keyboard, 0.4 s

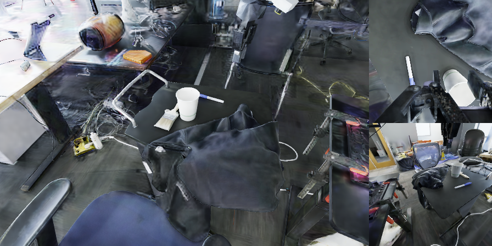R 168 294 604, -11 99 -9, -53 -14 -84, 42. Camera 547, -1 69 72, 100 2 0

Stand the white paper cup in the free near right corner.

> a37 f25 w13 k1 e1 l1 x1
